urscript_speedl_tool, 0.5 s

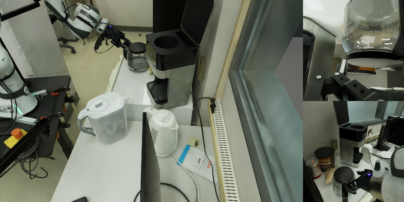R -145 665 1146, 80 59 -9, 7 5 100, 88. Camera 967, 0 71 70, 100 0 0

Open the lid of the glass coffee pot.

speedl(in_tool([-0.001, -0.006, 0.009, 0.00, 0.00, 0.00]), a=5)
rq_move(1)
